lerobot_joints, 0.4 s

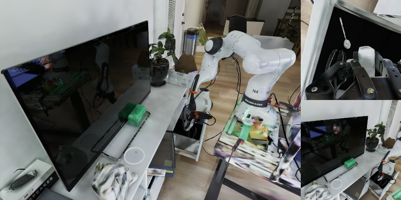R joints -38 79 16 -124 20 211 4, 351 -108 347, 13 4 -99, 83 54 13, 33. Camera 12 960 1301, 49 -67 -56, -81 -58 0
{"j1.pos": -37.5, "j2.pos": 79.4, "j3.pos": 16.5, "j4.pos": -123.5, "j5.pos": 19.8, "j6.pos": 210.5, "j7.pos": 4.1, "grip.pos": 37}

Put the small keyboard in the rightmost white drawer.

{"j1.pos": -34.5, "j2.pos": 96.9, "j3.pos": 13.7, "j4.pos": -102.6, "j5.pos": 16.1, "j6.pos": 207.6, "j7.pos": 6.4, "grip.pos": 0}
